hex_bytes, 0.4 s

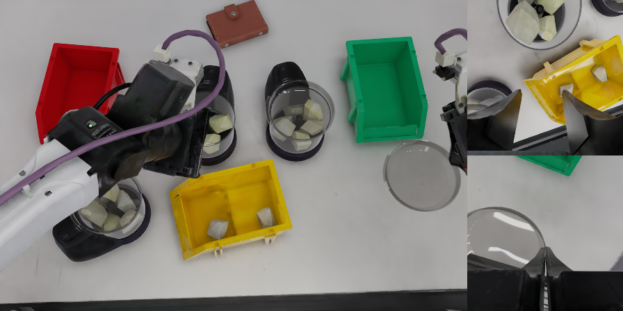R 322 701 269, -17 91 39, 91 -1 41, 3. L -80 721 277, 25 86 44, 95 -14 -27, 50. Camera 868, 0 93 36, 100 0 0

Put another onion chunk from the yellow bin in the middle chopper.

800800800800800800FFF65890D6FA46EA12E1767C
